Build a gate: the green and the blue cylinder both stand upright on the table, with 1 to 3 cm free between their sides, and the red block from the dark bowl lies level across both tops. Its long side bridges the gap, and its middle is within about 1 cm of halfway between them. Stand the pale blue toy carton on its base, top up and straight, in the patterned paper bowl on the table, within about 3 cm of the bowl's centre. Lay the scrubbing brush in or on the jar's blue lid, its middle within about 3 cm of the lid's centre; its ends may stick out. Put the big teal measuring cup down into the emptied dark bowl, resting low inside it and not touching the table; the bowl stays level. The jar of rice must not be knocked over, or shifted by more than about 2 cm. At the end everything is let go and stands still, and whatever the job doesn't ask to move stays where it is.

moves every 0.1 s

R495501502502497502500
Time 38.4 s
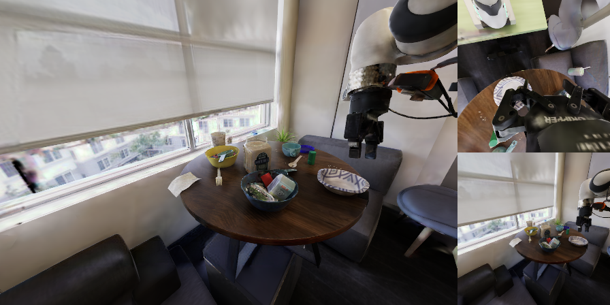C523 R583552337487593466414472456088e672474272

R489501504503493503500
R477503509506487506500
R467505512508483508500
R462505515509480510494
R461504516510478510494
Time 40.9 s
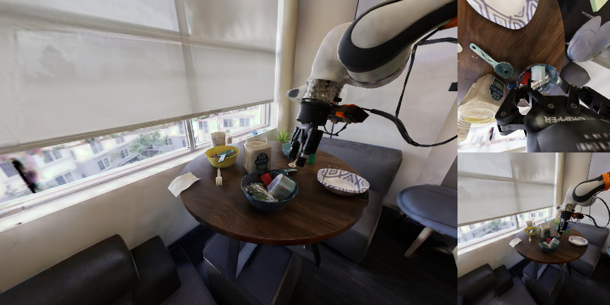C523 R546557351468594485489480403075e657474284

R491497504500498502500
R492497504
R492497503
R493498503
R496499502
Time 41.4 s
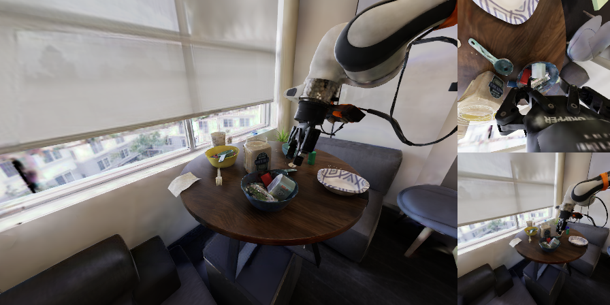C523 R544556351467593485490480402075e656474285

R498500502
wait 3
R501499499
R501499498
R501500499
R501500499
R502500499
R502500499
R498510500499499501500
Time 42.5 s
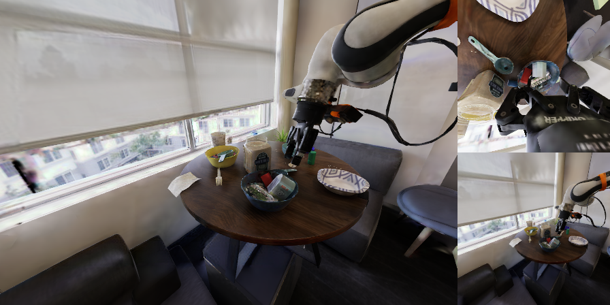C523 R543556352467593485491480402075e656474286

R494520501
R490531501499499501500
R487540502499499501500
R488538501
R489533500
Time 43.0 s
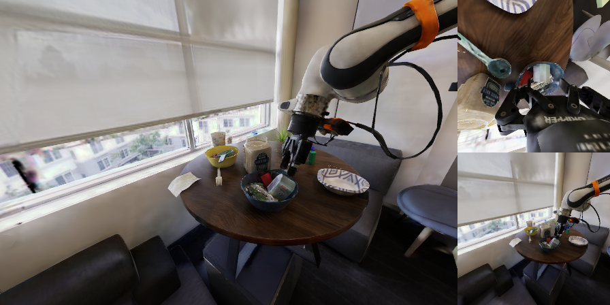C523 R540566352466592481492477403075e651475289

R491525499
R492520498
R493518497
R493518496
R494518496
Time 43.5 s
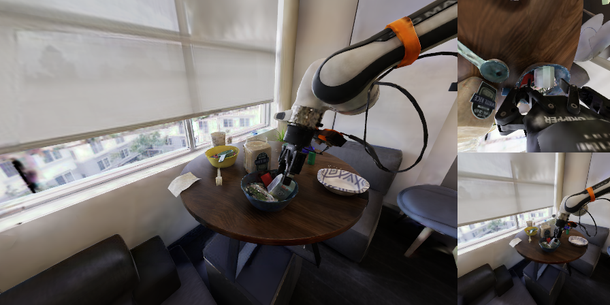C523 R537573351466592481492477403075e648476291

R494518497
R496514498
R497510499
R499506499
R499504499
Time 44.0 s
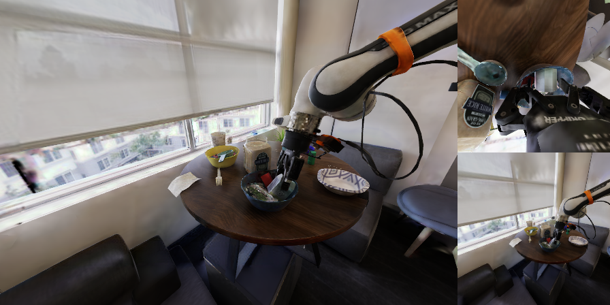C523 R536576351466592481492477403075e646477292

R499503499501500501460
R499503499501500501460
R500503499501500501460
R501503499501500501460
R501502500501500500460
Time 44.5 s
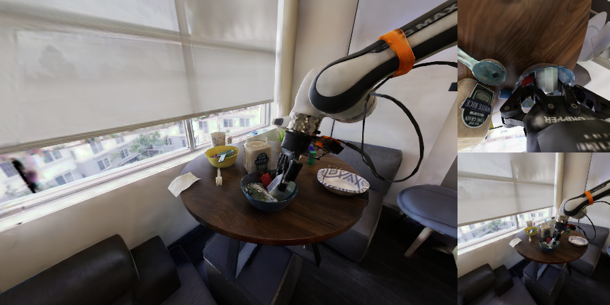C523 R535577350465592482493478403052e646477292

R502502500500500500460
R502496499500500500460
R502490499
R502475500
R502460500
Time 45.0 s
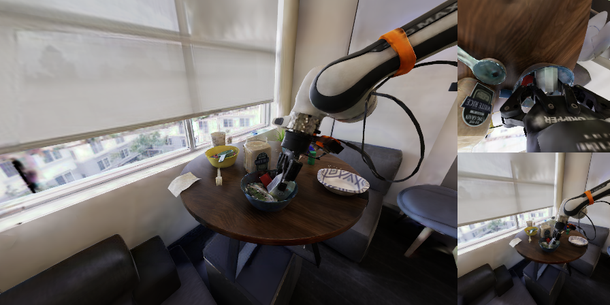C523 R535575351464592482493479403052e647477291

R503447500
R504439499
R506452500
R506468500499501497490
R506484501499501496490
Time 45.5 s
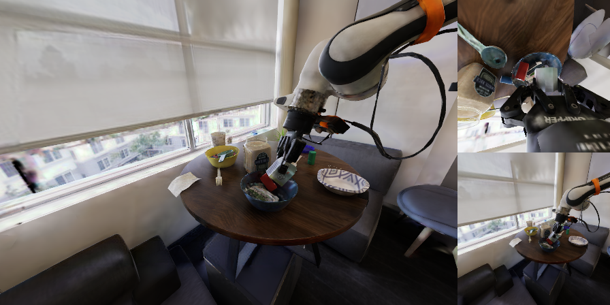C523 R534561350462591483494479402052e651475288

R506493501499501496490
R506494502499501496490
R504494502499501497490
R502494502
R500496501
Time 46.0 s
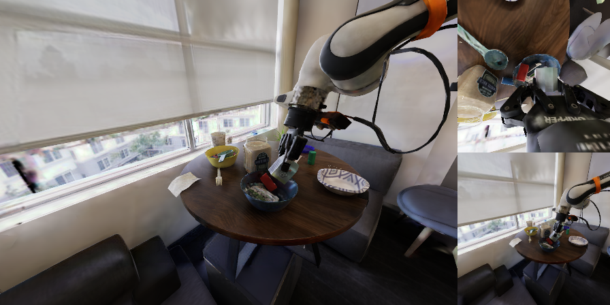C523 R536559350465592482493478403052e651475288

hold
hold
hold
hold
hold
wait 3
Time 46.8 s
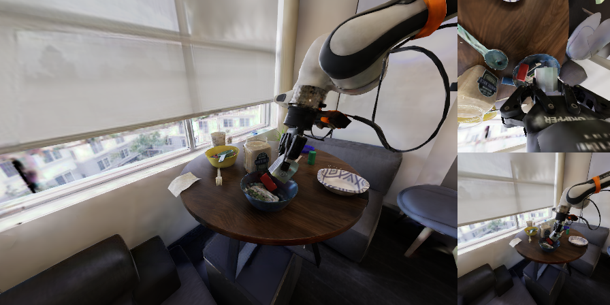C523 R536559350465592482493478403052e651475288

hold
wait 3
R510497503500502496490
R520495505500504492490
R534494508500506488490
R543494509499507486490
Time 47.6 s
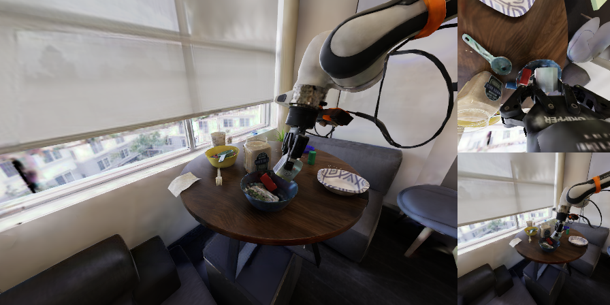C523 R540560352471594483489479403052e651475289

R547494509499508485490
R550498508499509483490
R551501508499511480490
R539502504499509485490
R538504505499508485490
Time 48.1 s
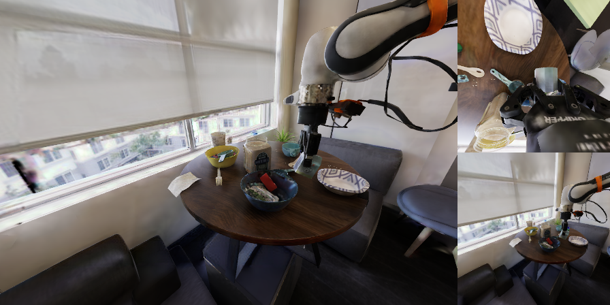C523 R558561356492598484474483405052e653475289

R540507505499508484490
R539507506499508485490
R540509508499509483490
R542510509499510480490
R532509507499508484490
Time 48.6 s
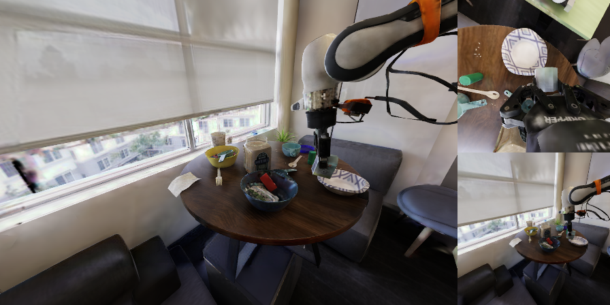C523 R573564359511598484461489409052e653475290

R532509508499508485490
R536509508499508486490
R541508509499508485490
R539514508499507486490
R533519507499507487490
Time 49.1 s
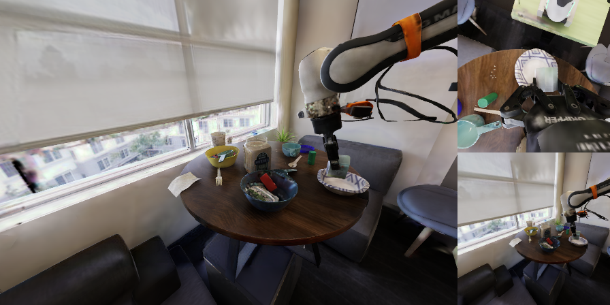C523 R586567362526595482452497412052e651476292

R522517503499505491490
R513521499499503494490
R508521497499501497490
R505521496
R503519497
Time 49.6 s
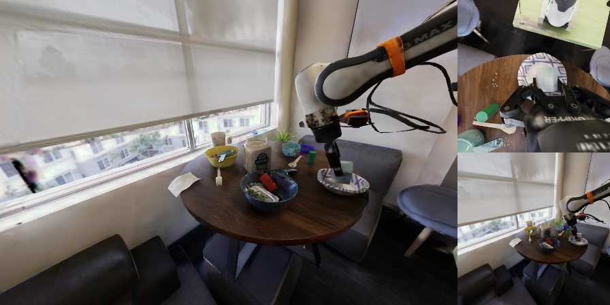C523 R591575363534592479449499414052e648477295

R502517499
R501516499
R501515500
R501515500
R501515500
